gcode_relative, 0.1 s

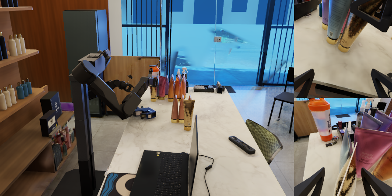R 403 251 150, 27 89 -36, 96 -29 1, 65. L 264 249 78, 93 3 -37, 15 -94 30, 100. Camera 577 -1761 759, -10 93 -34, 99 11 0

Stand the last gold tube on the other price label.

T1 G91 G1 X0.1 Y0.0 Z0.6 A0.0 B0.0 C0.0 S65.8
